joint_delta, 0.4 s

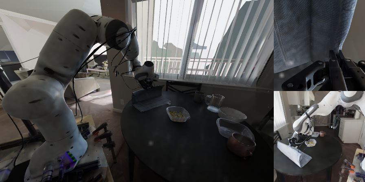R joints -3 39 25 -105 32 173 -11, 725 249 175, 44 41 -80, 1 89 46, 9. Camera 108 -425 530, 51 76 -40, 83 -56 1

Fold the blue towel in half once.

R281526654439541522337491
